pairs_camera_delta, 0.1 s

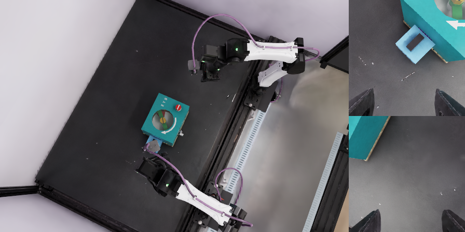R 122 -179 1215, -37 23 90, -10 -97 21, 49. L -80 169 1136, -21 -25 95, 94 -32 12, 50. Camera 1369, 0 -22 -98

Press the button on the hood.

R: position x=-1 y=+1 z=+1 rotation rx=-0.3 ry=+0.1 rz=+0.2 grip=+1 | L: position x=+7 y=+13 z=+3 rotation rx=-1.9 ry=+0.5 rz=-2.6 grip=+1
